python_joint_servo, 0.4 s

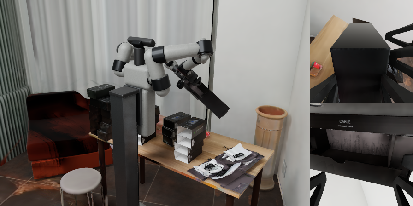R joints -101 54 -105 -129 -47 31 -45, 441 -77 456, 81 2 -59, 23 91 35, 90. L joints -69 44 -63 -90 76 35 -47, 475 0 441, -1 -87 -50, -84 -26 47, 52. Camera -1144 -1067 969, 72 61 -34, 65 -76 0
right.servo_j([-1.763, 0.940, -1.836, -2.258, -0.828, 0.544, -0.794])
right.gripper.move(0.090)
left.servo_j([-1.211, 0.767, -1.097, -1.577, 1.333, 0.607, -0.812])
left.gripper.move(0.052)

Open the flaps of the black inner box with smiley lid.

right.servo_j([-1.812, 1.005, -1.825, -2.283, -0.792, 0.480, -0.806])
left.servo_j([-1.211, 0.769, -1.098, -1.574, 1.332, 0.605, -0.806])
left.gripper.move(0.045)
